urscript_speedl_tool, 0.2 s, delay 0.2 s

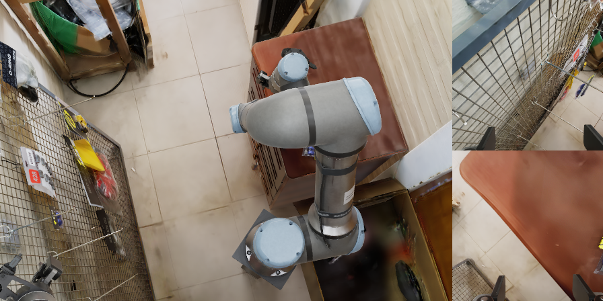R 151 1654 599, -7 99 13, 87 13 -47, 70. L -392 1152 12, -39 88 29, 58 -1 82, 87. Camera 1764, 0 97 24, 100 0 0

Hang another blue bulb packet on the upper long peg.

speedl(in_tool([0.033, 0.109, 0.055, -0.12, -0.05, 0.32]), a=5) # right
rq_move(52) # right
speedl(in_tool([0.000, 0.000, 0.000, 0.00, 0.00, 0.00]), a=5) # left
rq_move(1) # left
